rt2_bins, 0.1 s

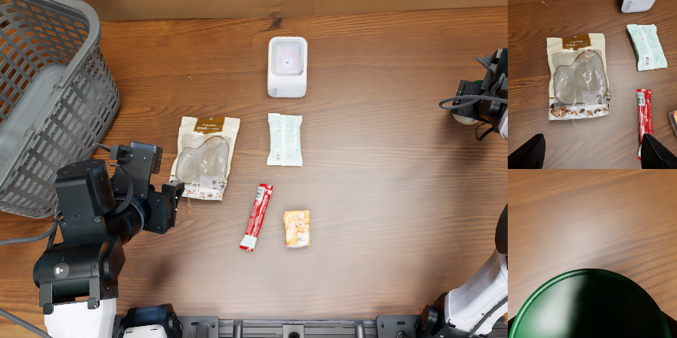R 462 -394 86, 52 -19 -83, -33 -94 2, 68. L 236 223 247, 64 -23 -73, -24 -97 9, 59. Camera 24 34 915, 34 5 -94, 0 -100 -5

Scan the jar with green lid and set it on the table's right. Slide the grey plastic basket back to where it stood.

0 128 128 126 128 128 128 101 128 128 128 128 128 127 106
